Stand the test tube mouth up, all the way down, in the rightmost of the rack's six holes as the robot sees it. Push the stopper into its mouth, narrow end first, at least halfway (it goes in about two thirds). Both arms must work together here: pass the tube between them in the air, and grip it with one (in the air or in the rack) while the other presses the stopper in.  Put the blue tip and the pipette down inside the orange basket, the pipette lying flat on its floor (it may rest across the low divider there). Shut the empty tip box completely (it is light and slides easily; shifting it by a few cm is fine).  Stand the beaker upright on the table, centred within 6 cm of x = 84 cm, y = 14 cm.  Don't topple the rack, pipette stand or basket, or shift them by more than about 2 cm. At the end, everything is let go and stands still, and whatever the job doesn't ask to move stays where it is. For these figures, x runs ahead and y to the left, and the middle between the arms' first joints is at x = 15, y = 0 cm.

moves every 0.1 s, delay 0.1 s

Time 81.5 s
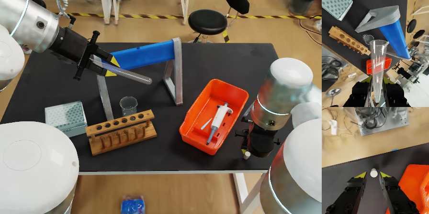C551 R579705368499600499402499522031e655585284 L473635392569571515535450579019e364560282

R499505499
R499505500
R499504500
R499504500
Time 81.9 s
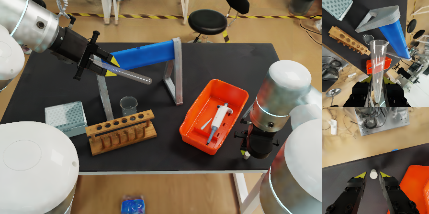C551 R579707368499600499402499522031e655586284 L473635392569571515535450579019e364560282

R499505500
R499505500
R499504499
R500502500500501500469
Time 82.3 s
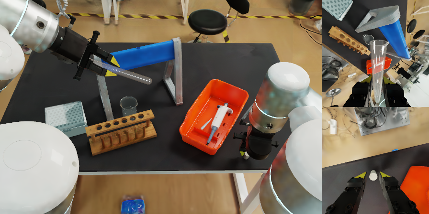C551 R579709368499600499402499522031e656587285 L473635392569571515535450579019e364560282

R500501500500500500469
R500500500500500499482
R500500500500500499489
R499500500501500500489
